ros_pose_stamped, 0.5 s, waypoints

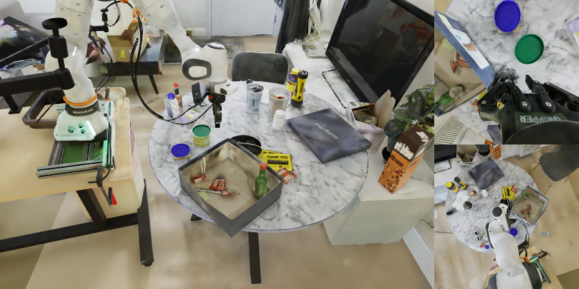R 538 -134 133, -2 -9 -100, 14 99 -9, 38. Camera 307 -1080 907, 17 71 -68, 97 -24 -1
pose: {position: {x: 0.5382, y: -0.1343, z: 0.1326}, orientation: {x: -0.070, y: -0.996, z: 0.046, w: 0.009}}
gripper: {position: 0.0378}

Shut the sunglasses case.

pose: {position: {x: 0.6267, y: -0.2390, z: 0.1316}, orientation: {x: -0.168, y: -0.978, z: 0.121, w: 0.023}}
gripper: {position: 0.0375}
